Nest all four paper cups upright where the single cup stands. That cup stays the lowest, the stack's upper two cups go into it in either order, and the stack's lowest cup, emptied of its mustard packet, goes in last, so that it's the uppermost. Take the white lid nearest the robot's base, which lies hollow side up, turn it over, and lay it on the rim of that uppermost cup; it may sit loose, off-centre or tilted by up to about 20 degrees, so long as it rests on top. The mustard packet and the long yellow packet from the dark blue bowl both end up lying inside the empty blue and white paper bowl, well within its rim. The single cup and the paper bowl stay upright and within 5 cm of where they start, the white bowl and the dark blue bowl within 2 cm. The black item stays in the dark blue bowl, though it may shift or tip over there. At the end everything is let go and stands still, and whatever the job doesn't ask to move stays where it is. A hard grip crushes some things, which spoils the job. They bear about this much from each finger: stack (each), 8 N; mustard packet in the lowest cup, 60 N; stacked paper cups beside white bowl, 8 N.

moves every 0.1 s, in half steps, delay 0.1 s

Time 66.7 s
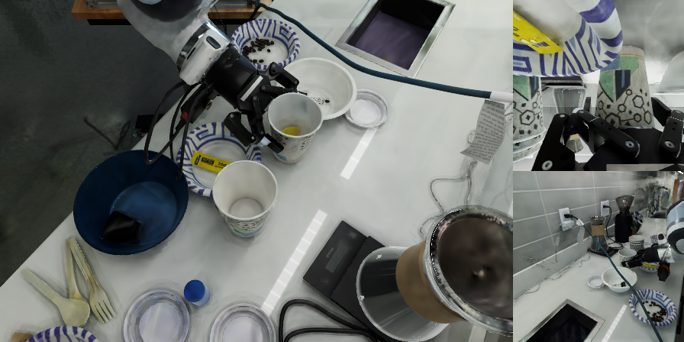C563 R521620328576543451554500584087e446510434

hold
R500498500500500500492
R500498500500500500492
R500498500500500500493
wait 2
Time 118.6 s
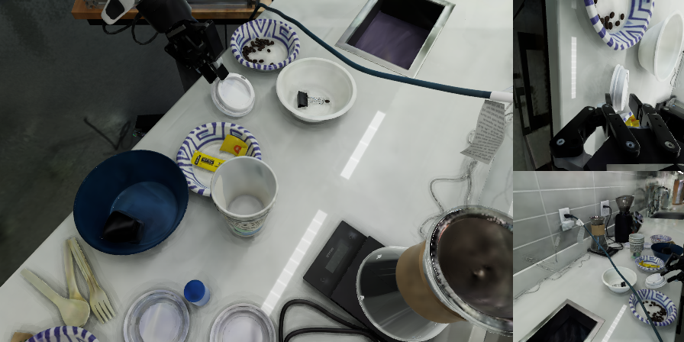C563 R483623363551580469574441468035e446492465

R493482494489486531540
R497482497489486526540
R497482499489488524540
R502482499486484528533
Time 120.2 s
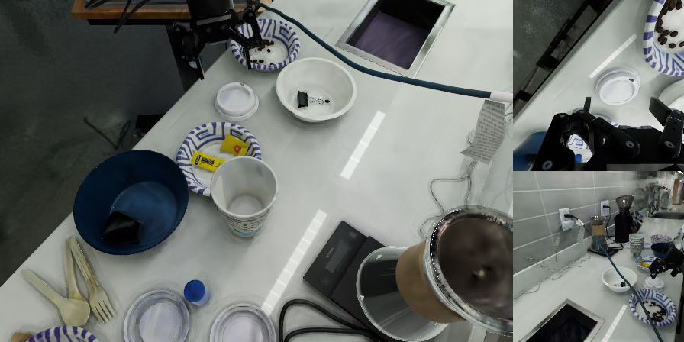C563 R487623363511593465597498525087e448492466

R511490491488494507500
R513488490491500499500
R515488489492502497500
R515488489493502494500
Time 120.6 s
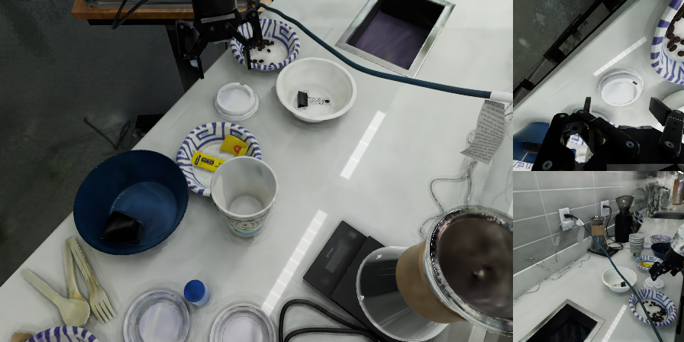C563 R487623363509593464596502528087e447492466

R514488487493502494500
R511490491496502495500
R508494494
R506496498
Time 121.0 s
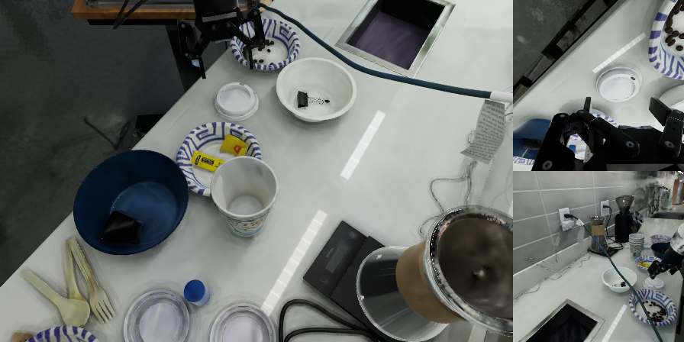C563 R488622362510592462596500527087e447492466

R504498498
hold
hold
R510526487
R518552475
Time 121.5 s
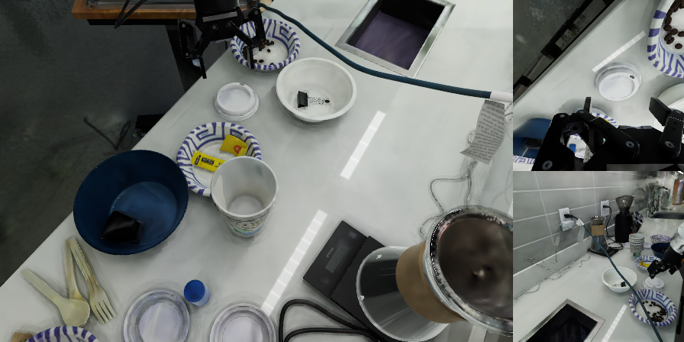C563 R489622362511592461596500527087e449492465

R516552476
R511560469
R505560465
R500554465
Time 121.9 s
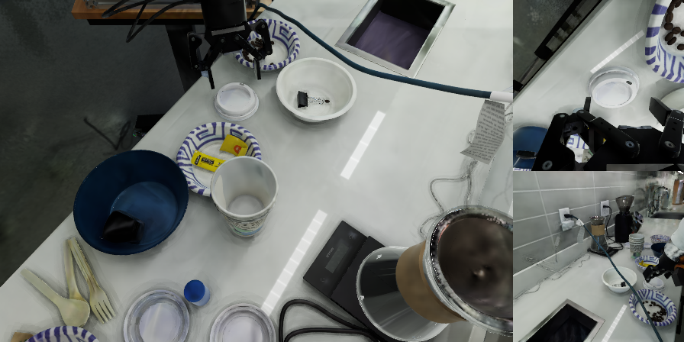C563 R492631360511592462597499525087e454495459

R499550466
R495534474
R496518480
R494506485
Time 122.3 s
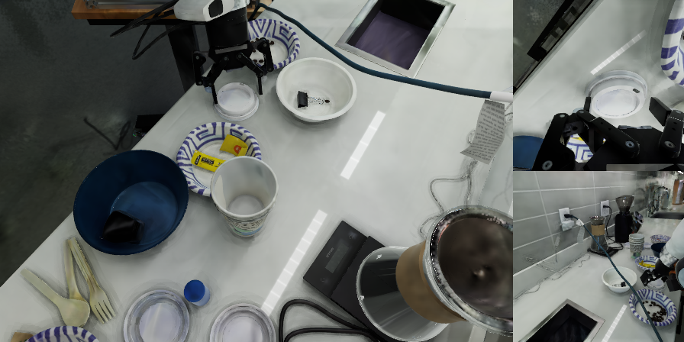C563 R493636357511592462597499525087e457498454

R495498487
R493498490498496501472
R492498492498496501472
R493500494498496501474
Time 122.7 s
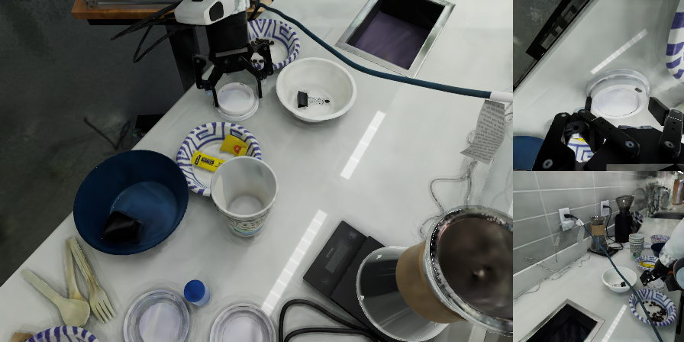C563 R492635356511591461597500526075e457499453

R494504501501498502484
R497504503501498502485
R497504503501500502485
R499504503
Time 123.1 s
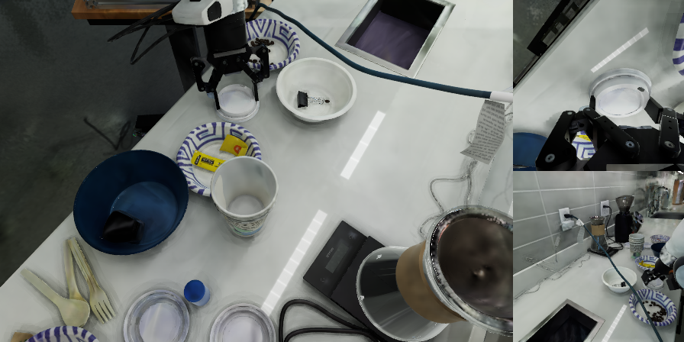C563 R492635355511591461596500527075e457499453

R499504503
R499504503
R499504503
R499458498
R501412491
R502368484
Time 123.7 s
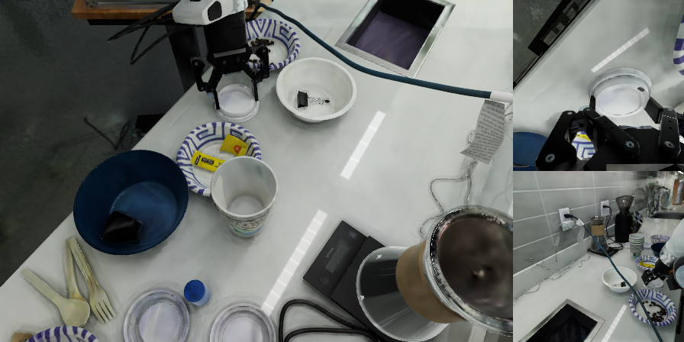C563 R492632354510591461596501527075e455497457

R503332481
R500316485
R495314489
R495328483
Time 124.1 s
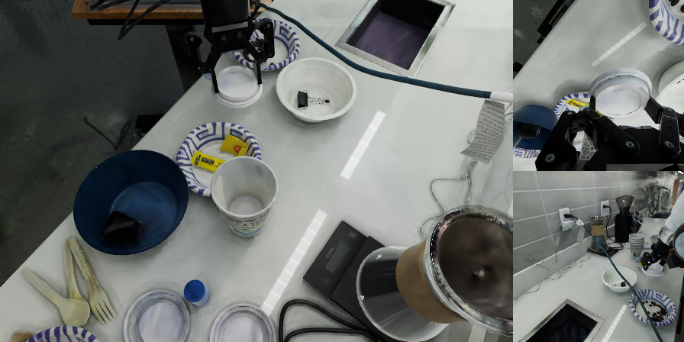C563 R494612351511591461597500526075e450493464

R494344475
R497384451
R499420431
R502450428
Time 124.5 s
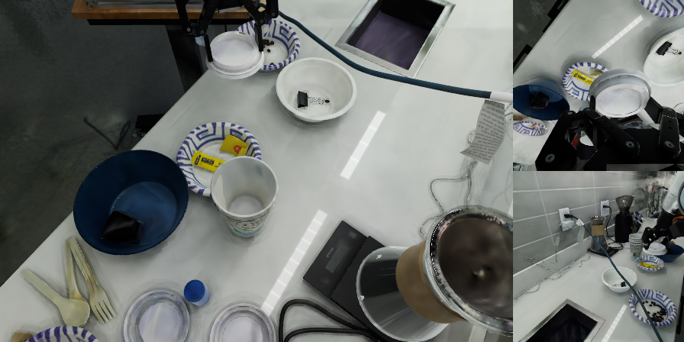C563 R494593345511591460596499527075e445490470

R507474414
R509486403
R511492393
R506492413
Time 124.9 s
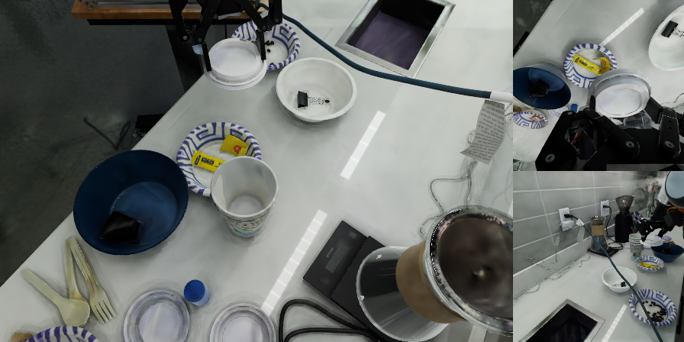C563 R495591334512591461596499527075e449493464

R505490409
R501488406
R501484395
R499484416
